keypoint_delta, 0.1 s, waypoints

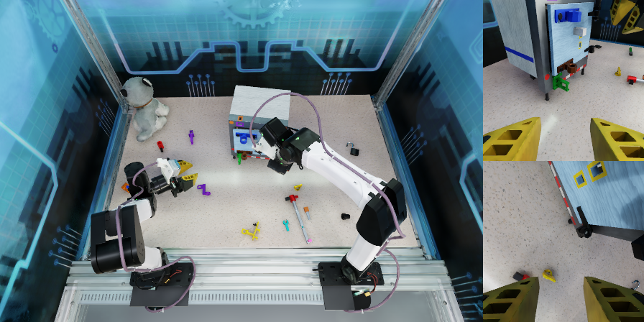R 121 805 480, 0 91 40, 51 -35 79, 32. L -179 835 459, 84 14 52, 52 -1 -85, 38. Camera 984, -1 86 51, 100 1 0

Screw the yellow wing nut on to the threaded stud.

R526523507504505465470517473 L501499499496502506500501498
